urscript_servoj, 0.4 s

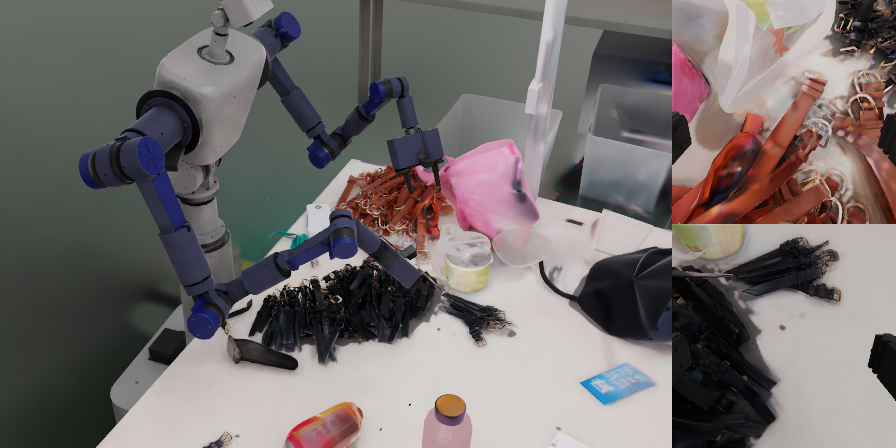R joints -50 84 80 -105 29 89 -30, 590 -153 184, 49 44 -76, 74 -67 9, 81. L joints 35 90 -66 -104 -24 107 4, 510 250 193, 38 -34 -86, -66 -75 0, 82. Camera 903 -1535 1301, -28 77 -56, 94 34 0
servoj([-0.8721, 1.4671, 1.3951, -1.8395, 0.5129, 1.5549, -0.5175]) # right
rq_move(3) # right
servoj([0.6165, 1.5740, -1.1508, -1.8174, -0.4239, 1.8668, 0.0738]) # left
rq_move(0) # left

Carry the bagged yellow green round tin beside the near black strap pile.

servoj([-0.7485, 1.6078, 1.3458, -1.4060, 0.6509, 1.3545, -0.7917]) # right
rq_move(1) # right
servoj([0.4230, 1.5908, -1.1441, -1.3587, -0.6190, 1.6629, 0.4425]) # left
